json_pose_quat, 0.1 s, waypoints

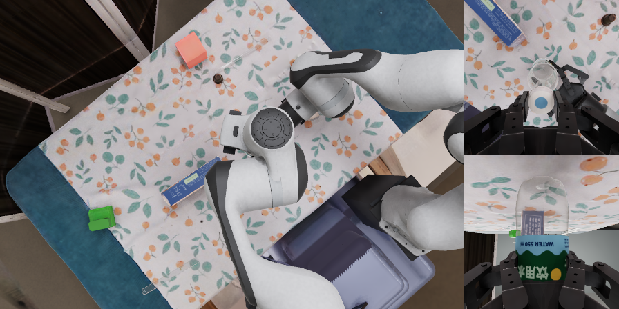R 441 -14 93, -2 94 -34, -100 -2 0, 47. L 439 -10 266, 0 0 -100, 66 -75 0, 30. Camera 431 82 1247, 3 -2 -100, -63 -77 0
{"right": {"position": [0.441, -0.014, 0.093], "rotation": [0.404, -0.585, 0.571, 0.411], "gripper": 0.047}, "left": {"position": [0.439, -0.010, 0.266], "rotation": [0.001, -0.936, -0.352, 0.001], "gripper": 0.030}}

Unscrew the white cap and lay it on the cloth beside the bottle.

{"right": {"position": [0.441, -0.014, 0.091], "rotation": [0.397, -0.587, 0.576, 0.407], "gripper": 0.085}, "left": {"position": [0.402, 0.008, 0.266], "rotation": [0.000, -0.934, -0.358, -0.001], "gripper": 0.000}}
